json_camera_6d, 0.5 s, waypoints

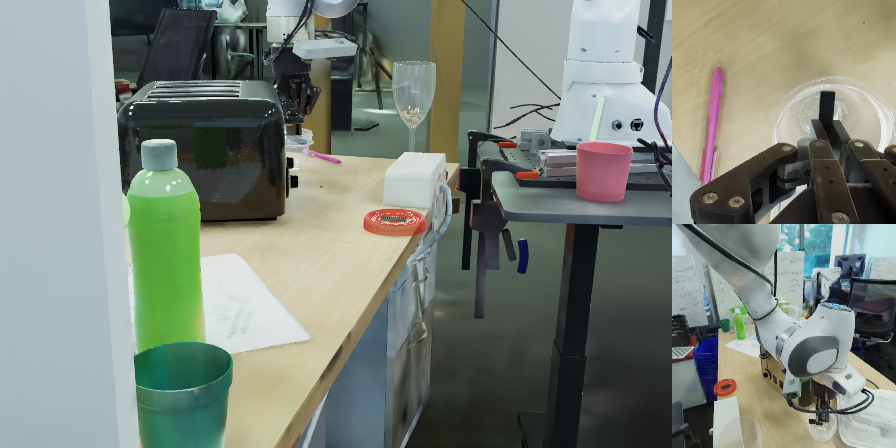R -81 -177 1497, 2 96 28, -70 21 -68, 10. Camera 344, 0 -96 -29
{"arm": {"position": [-0.081, -0.177, 1.497], "rotation": [0.715, 0.183, -0.675, -0.699, 0.210, -0.683], "gripper": 0.010}}

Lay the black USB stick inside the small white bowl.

{"arm": {"position": [-0.094, -0.151, 1.510], "rotation": [0.719, 0.202, -0.665, -0.695, 0.209, -0.688], "gripper": 0.000}}
